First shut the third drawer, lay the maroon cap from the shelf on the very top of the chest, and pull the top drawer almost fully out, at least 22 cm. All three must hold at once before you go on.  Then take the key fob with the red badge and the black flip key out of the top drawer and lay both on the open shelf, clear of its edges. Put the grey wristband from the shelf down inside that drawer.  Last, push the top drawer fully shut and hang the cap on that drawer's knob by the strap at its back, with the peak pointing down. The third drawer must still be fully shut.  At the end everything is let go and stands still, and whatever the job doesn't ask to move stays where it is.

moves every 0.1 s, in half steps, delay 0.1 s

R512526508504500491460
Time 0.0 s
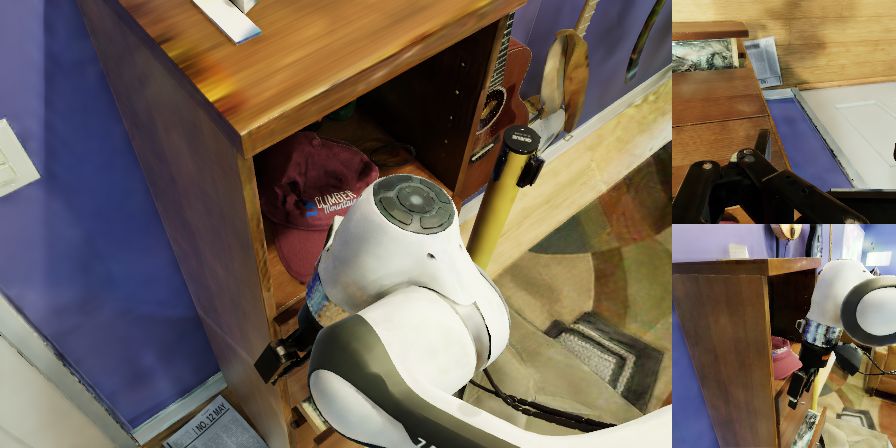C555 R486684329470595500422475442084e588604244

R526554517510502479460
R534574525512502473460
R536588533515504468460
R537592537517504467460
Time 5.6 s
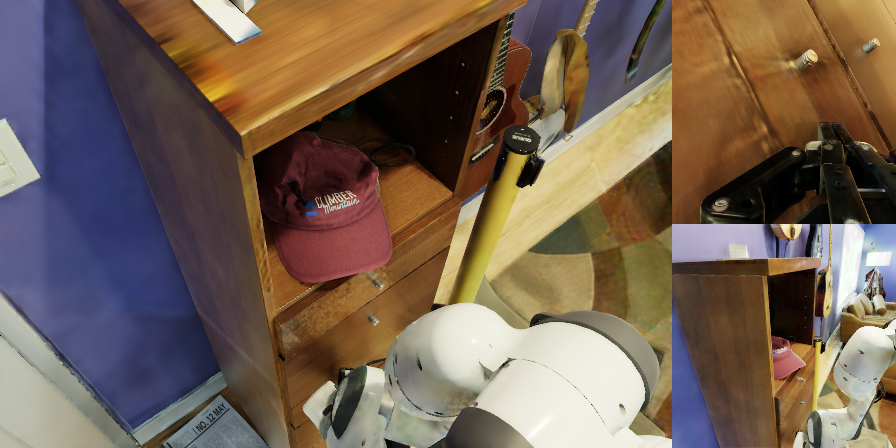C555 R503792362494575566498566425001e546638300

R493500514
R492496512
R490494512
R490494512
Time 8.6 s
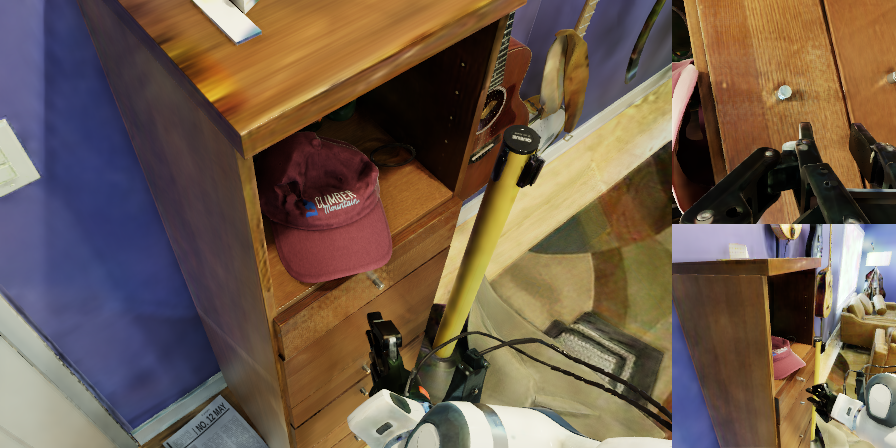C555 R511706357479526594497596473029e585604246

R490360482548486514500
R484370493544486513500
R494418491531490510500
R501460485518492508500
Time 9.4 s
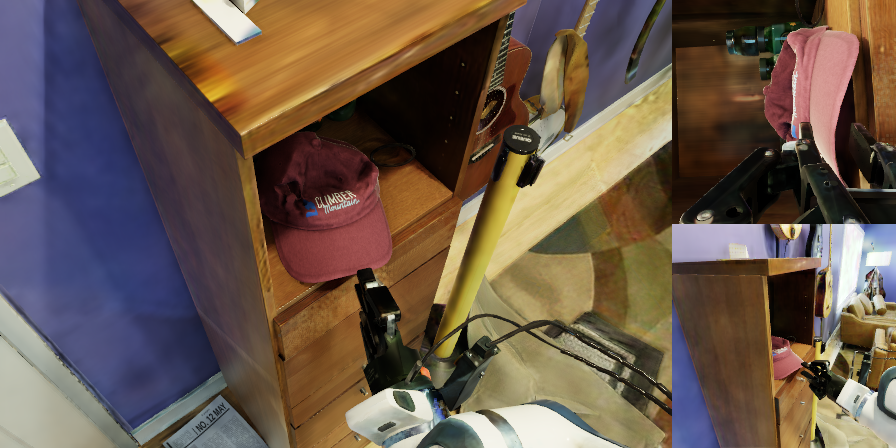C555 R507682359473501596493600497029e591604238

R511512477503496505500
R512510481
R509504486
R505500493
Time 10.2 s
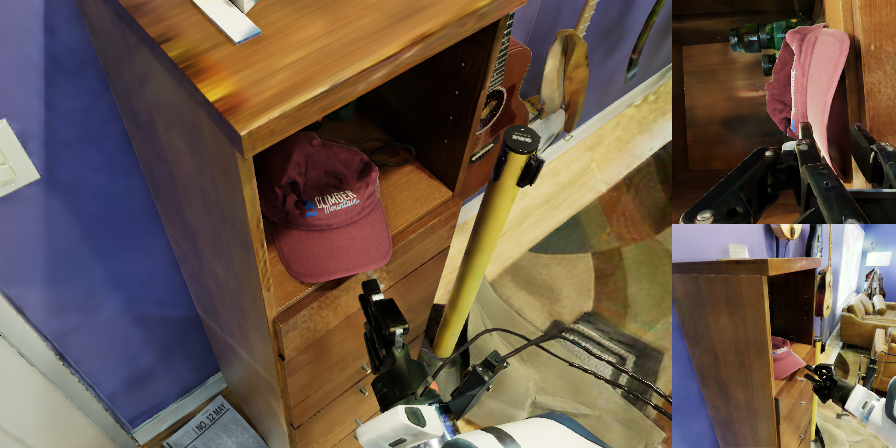C555 R508683356471498596491600499029e592604236

R499504504
R499504504
R499504504
R499504504
R499504504
R499504504
R495502522500498500500
R490502539504498499500
R488502556504498501500
R487504569507498503500
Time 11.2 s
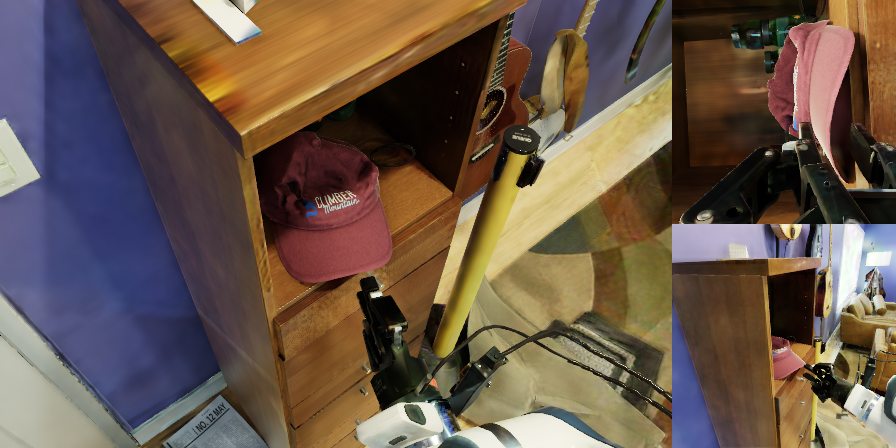C555 R507683359469496595491600501029e590604239

R486508573505498503500
R484508575505498505500
R488508556
R492508539
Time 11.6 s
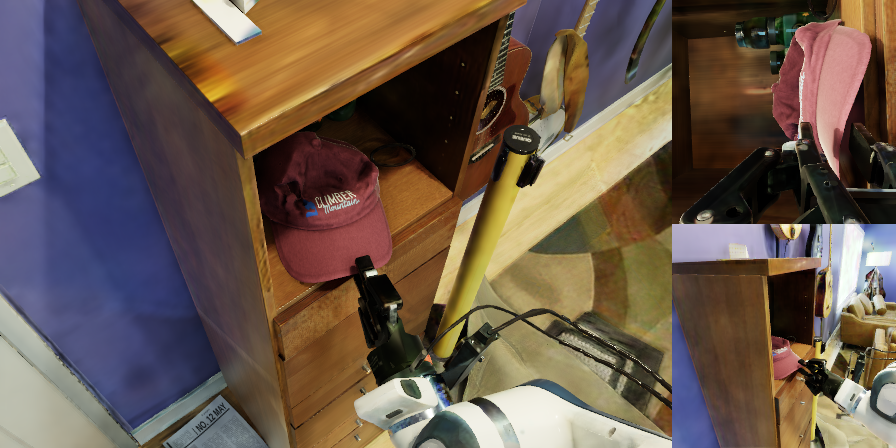C555 R506683367468493594490599504029e586604245

R495506522
R499502513
R500498510500500502472
R502496510500500502472
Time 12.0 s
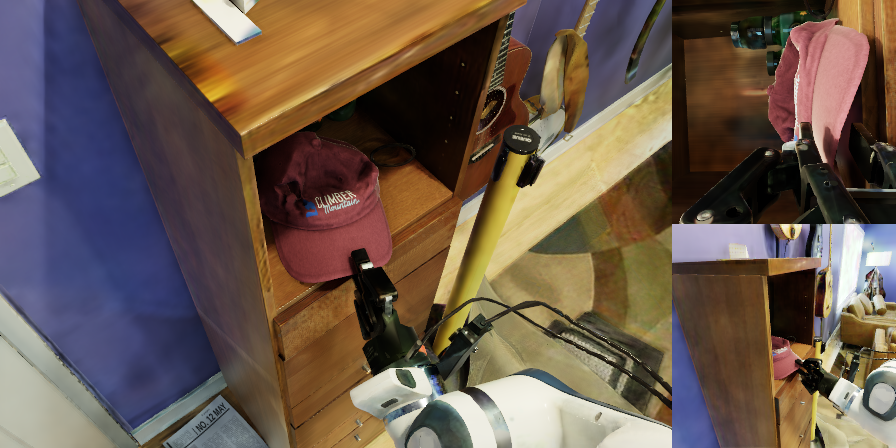C555 R505684369468492594489599504022e584604248

R502498510500500500475
R502500508500500500484
R501502504500500500493
R500506502
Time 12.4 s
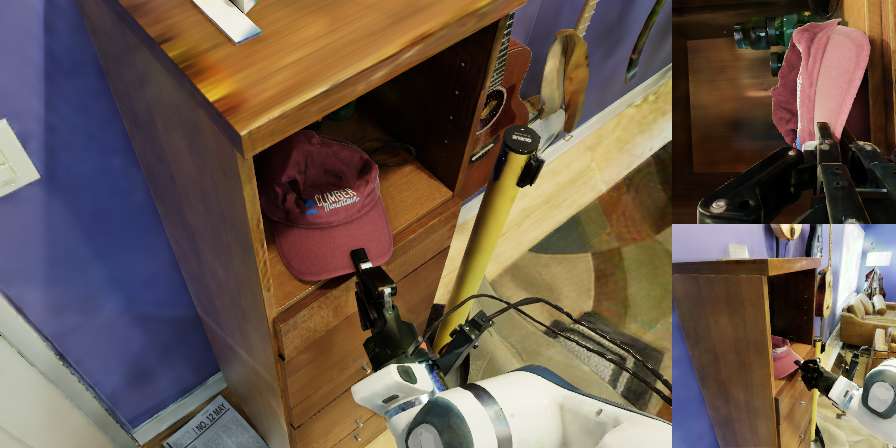C555 R505683370468492594488599505004e584604248

R500506500
R500506500
R500504500
R500504500
R500504500
R500504500
R500504500
R503464485
R506424472
R506424472
R508430474
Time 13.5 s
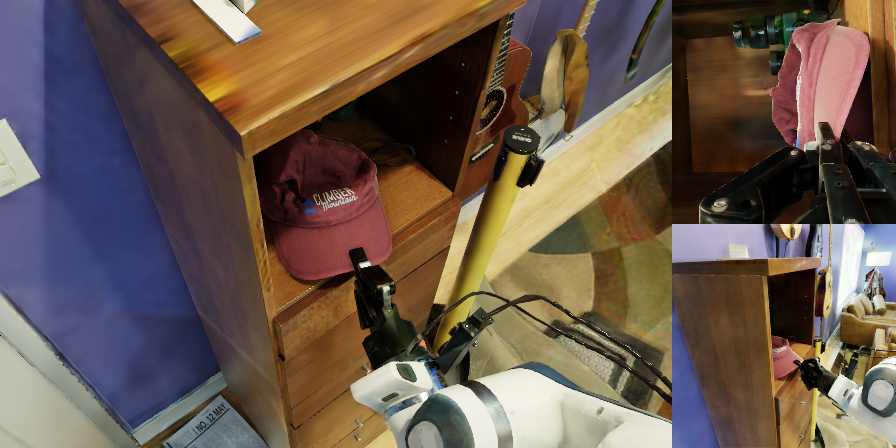C555 R504680369467493594489599503003e585604246

R512446479
R513466485
R513476487
R513478487
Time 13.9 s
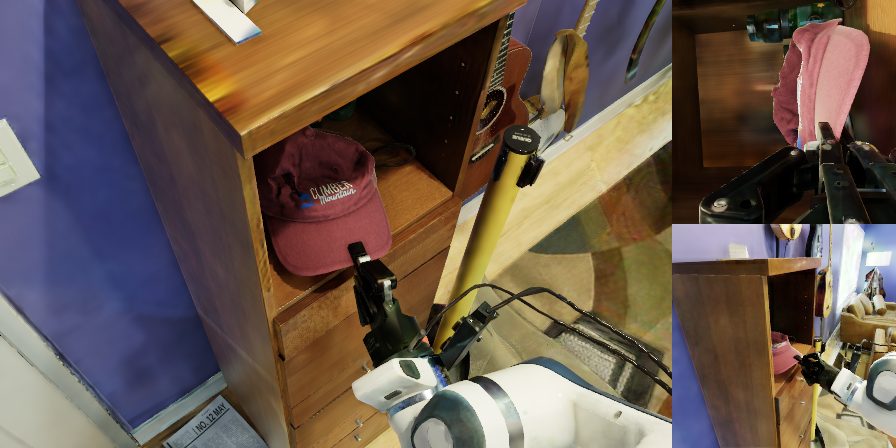C555 R505676368467493594489599504002e589604242

R511478487
R508482488
R504490489
R500496492
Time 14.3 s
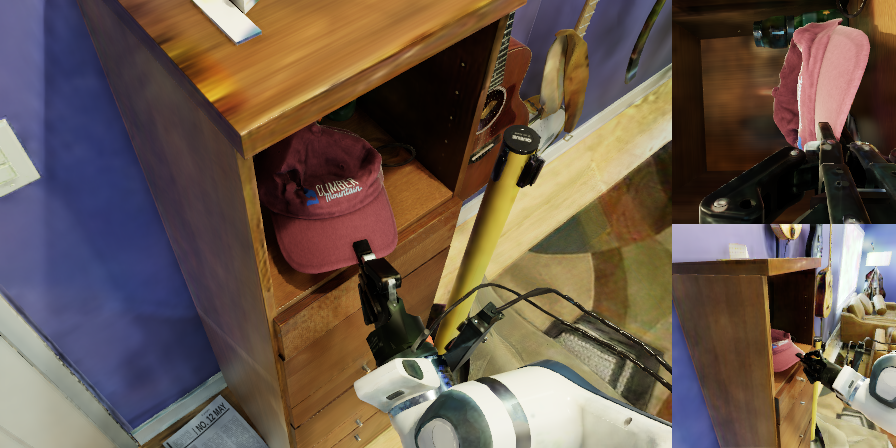C555 R506673367468492595489599505002e590604240

R497502495
R494504499
R494504501
R495502503
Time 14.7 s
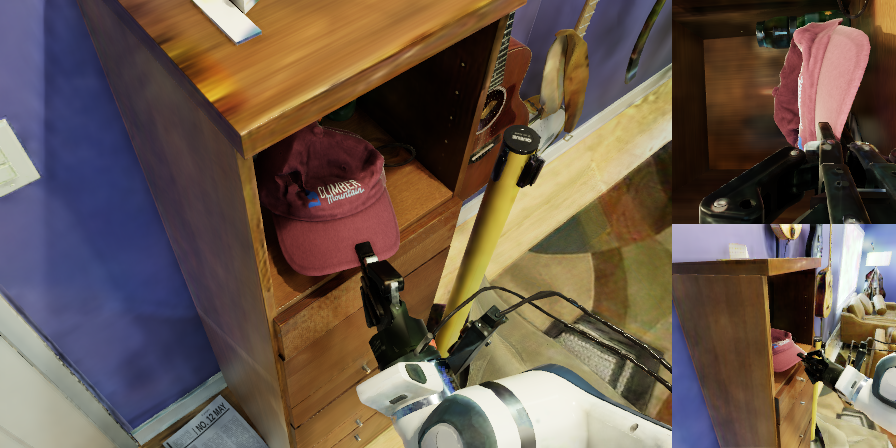C555 R506673366468492594489599504002e591604239

R497502503
R497502505
R497502505
R497502505
R497502505
R497502505
R513476477500518500499
R531448446500534500499
R543420417502546500499
R553398396506548499499
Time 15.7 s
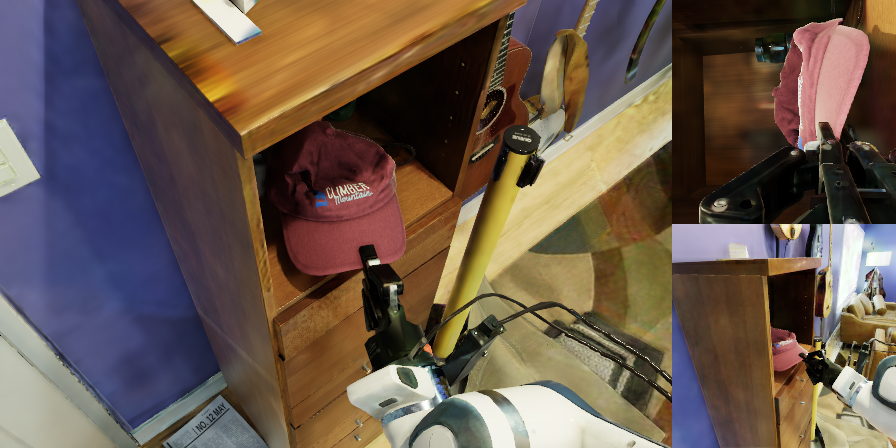C555 R508671362482495598489599503002e593605235

R566382391506552499499
R578378392508552498499
R580370400505552497499
R578362409505550497499
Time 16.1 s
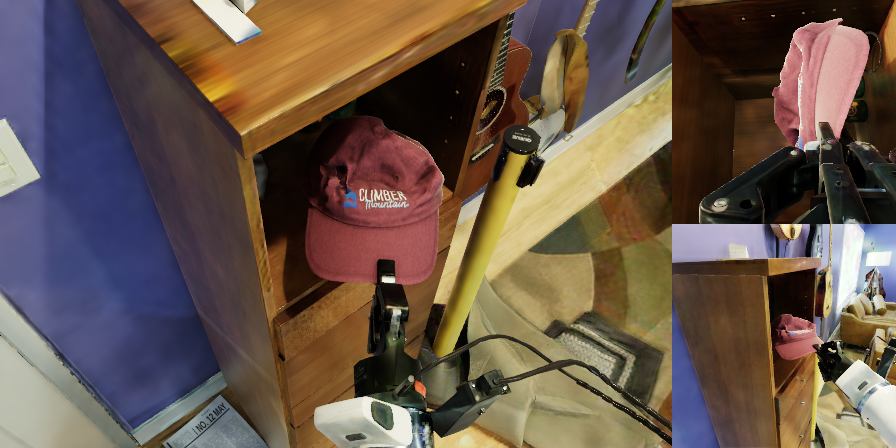C555 R515655347508495600491599506002e601609223

R571352423505548497499
R563346433503544497499
R557344442503542497499
R554344449502540500499
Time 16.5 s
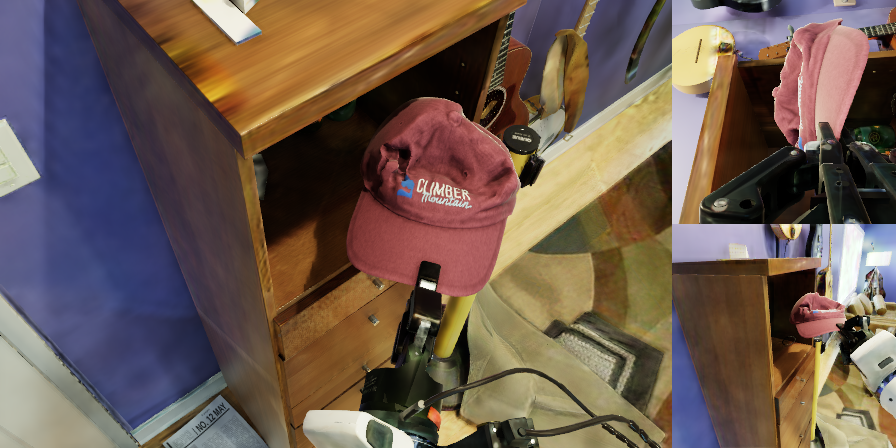C555 R524634336530493595494599509002e606612216

R547342455502538500499
R544340459502536500499
R538336467502532500499
R533334472502530500499
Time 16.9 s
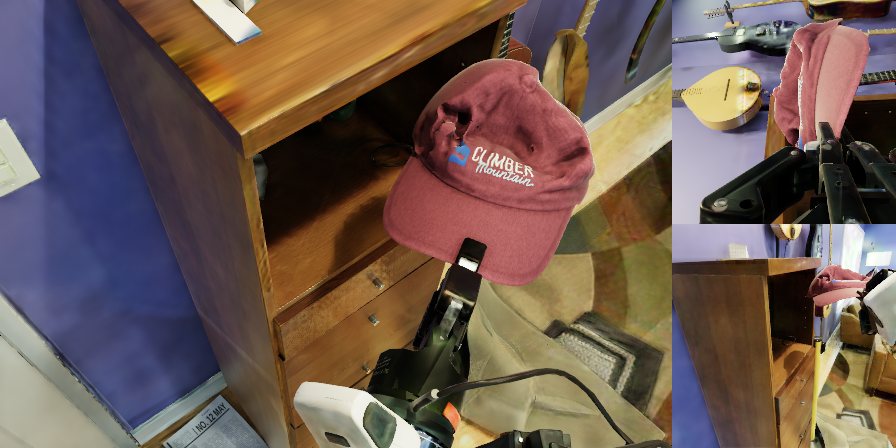C555 R530611329545493589495599510002e605613214

R521332483502524500499
R510332492502518500499
R483342514502510500499
R463348535502504500499
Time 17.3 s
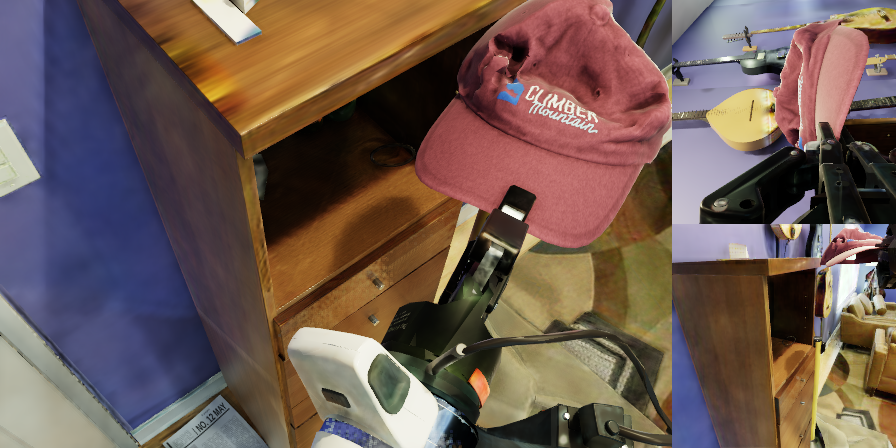C555 R532588327551494586496599510002e601612215

R443392556504500499499
R428428571504498499499
R419460579506494499499
R434472564505496497499
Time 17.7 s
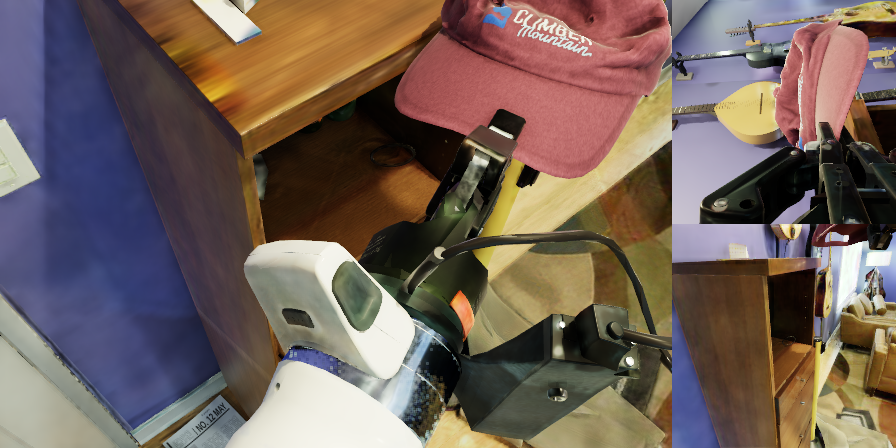C555 R524578334549496587495600508002e594609221

R436478561508494498499
R435482560510492500499
R430484563511490502499
R442484552511492502499
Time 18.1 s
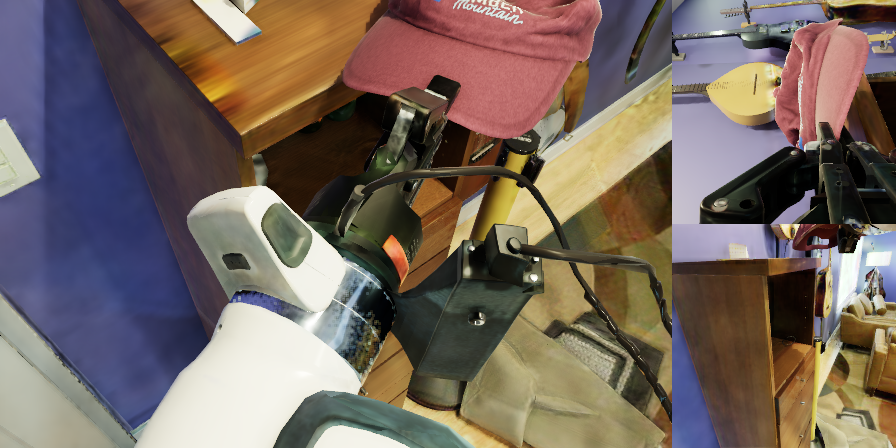C555 R514580344545496589497600506002e588606229

R441486556511492504499
R435486560511492504499
R430486565511490504499
R441484556511492504499
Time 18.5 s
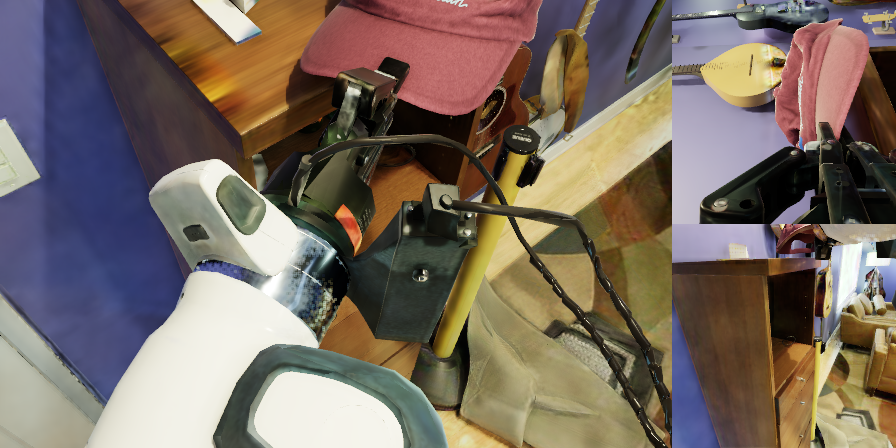C555 R507582351541496591497600506002e583605234

R448492551511494504499
R456498543511494504499
R461500535511494504499
R466498530511494504499
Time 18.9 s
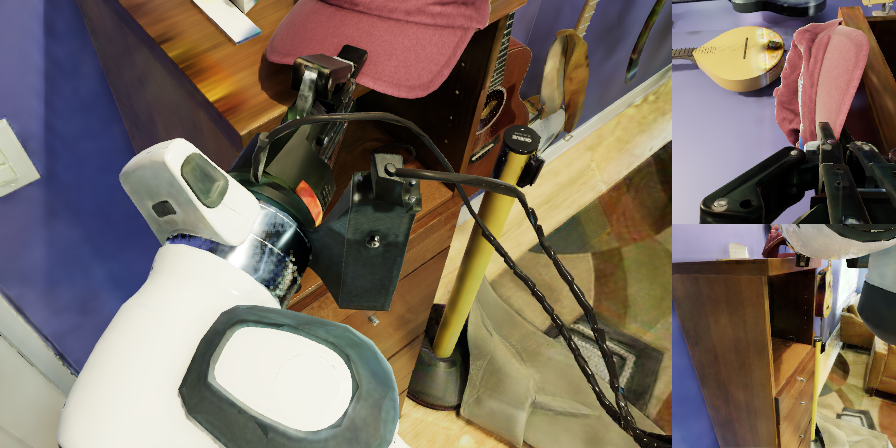C555 R500585357539496592496600506002e579604240

R474492522509496502499
R481496517509496502499
R485500514507498503499
R488506511507498503498
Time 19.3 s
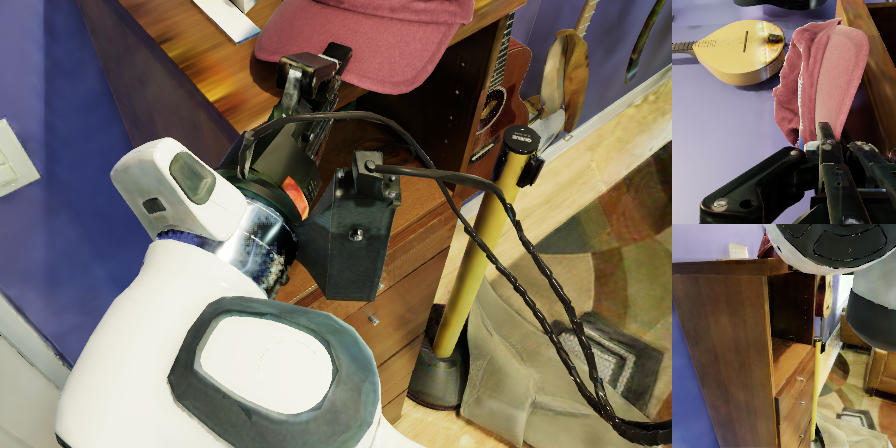C555 R498586359538495592496600507003e578604242

R488510511507498503498
R490514510507498503499
R492518508507498503498
R492518508507498503498
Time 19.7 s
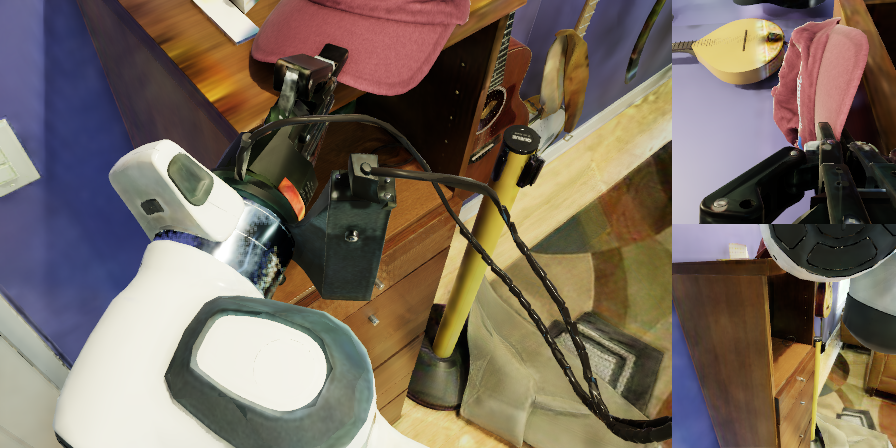C555 R498587359538494592495600508003e578604242

R494516508
R494514508
R494514508
R494514508
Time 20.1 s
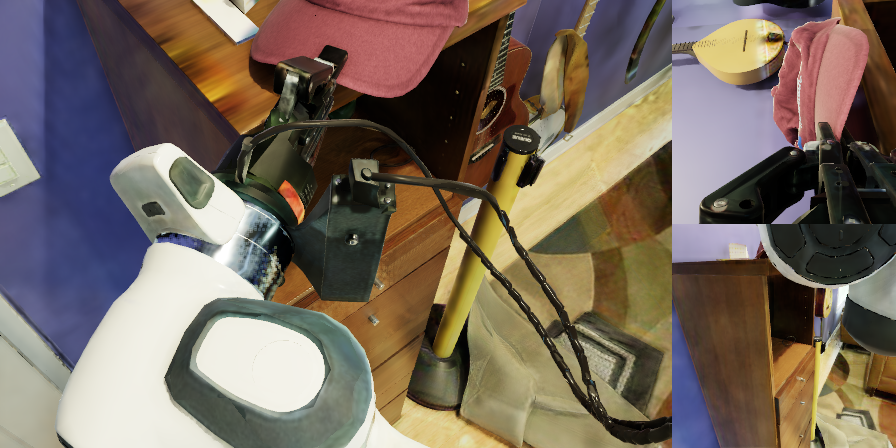C555 R498588359538494592495599509003e578604242

R494514508504498499519
R493512506502498500519
R495508505502498498518
R497502503502500500515
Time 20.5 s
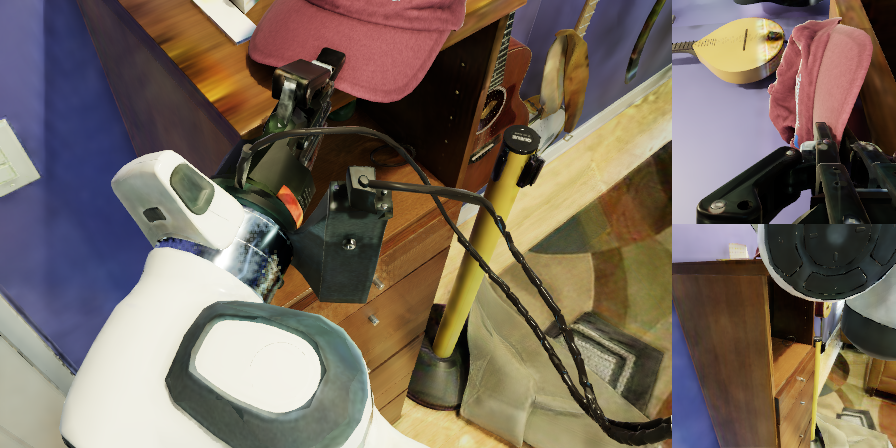C555 R496591361537493593495599509015e577604242

R502486498502500502506
R503490497
R503490497
R503490497
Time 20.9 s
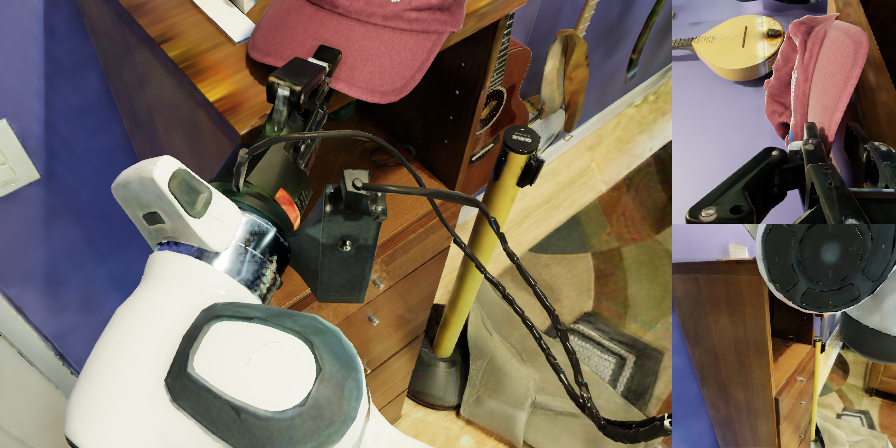C555 R496590361537492593495599510022e577604243

R503490497
R503490497
R503490497
R503494497
R503496497
hold
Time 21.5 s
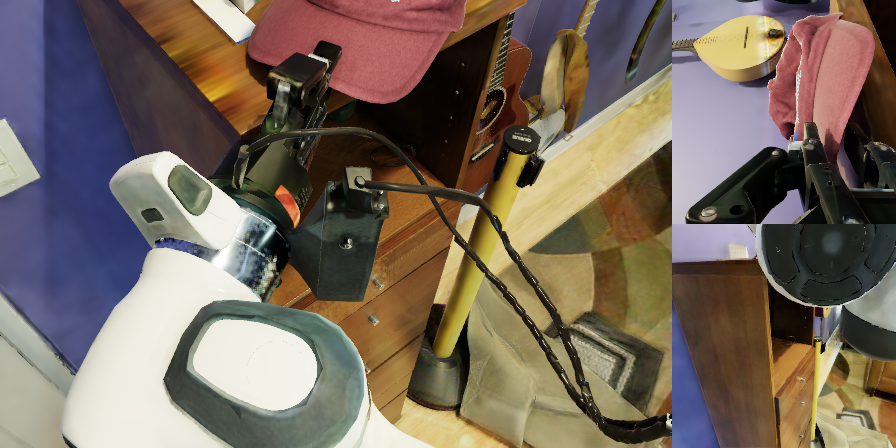C555 R496589360537492593494599511022e577604243

hold
hold
hold
hold
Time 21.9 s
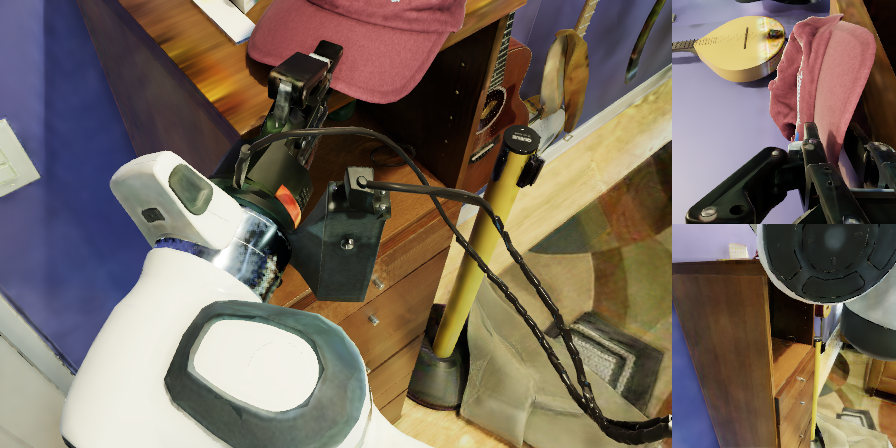C555 R497589360537493593494599510022e577604242

R495504470
R487506441
R487506433
R496532429497506505500
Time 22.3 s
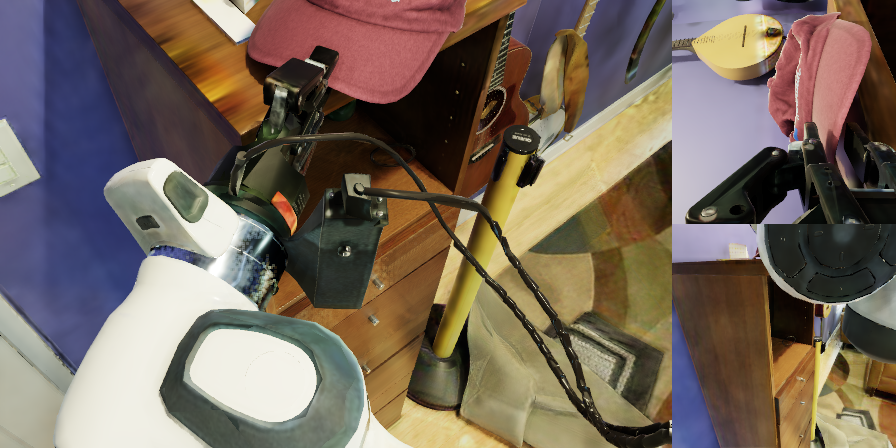C555 R494589356536494593493599510022e577604241

R508560435492512512500
R513566448493514514500
R517578467492516520519
R523588483489518525519
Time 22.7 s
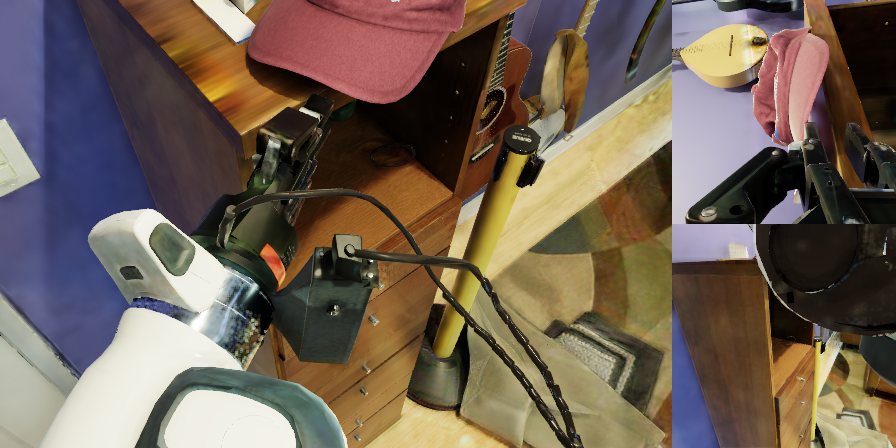C555 R495597349540501592488599505024e577604240

R525596494488520529517
R527602500484518528508
R527604502481516527500
R531602503481514527500
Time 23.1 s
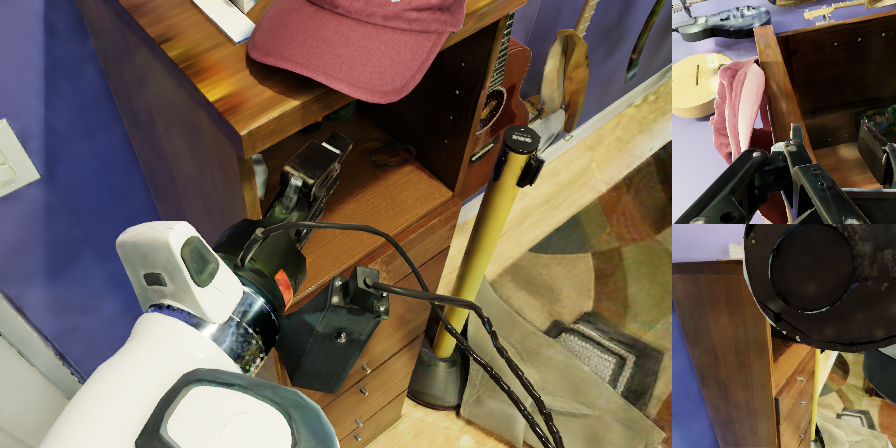C555 R499611349545515588475597496041e577604240

R527574502488510519500
R527572502485506518500
R531578501480502519500
R537586500476500522500
